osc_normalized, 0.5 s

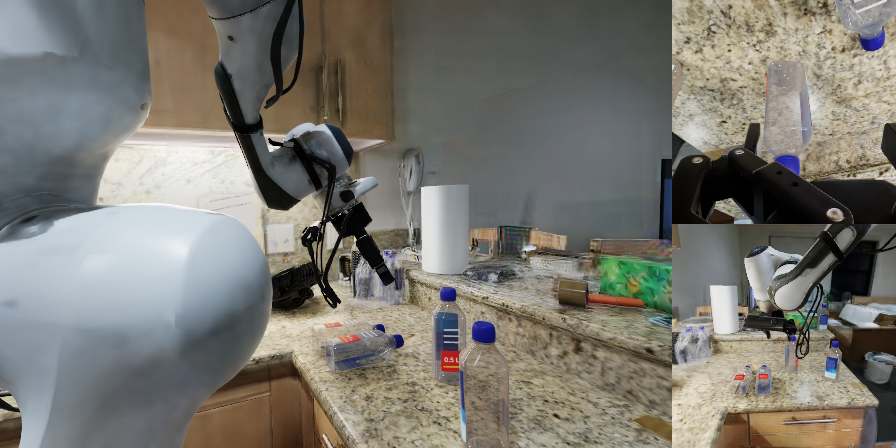R 548 62 199, 26 -43 -87, 84 55 -2, 89. Camera -73 -259 358, 81 58 -6, 58 -81 -3

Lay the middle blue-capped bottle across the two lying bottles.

[0.016, -0.085, -0.057, -0.188, -0.118, -0.046, -1.00]
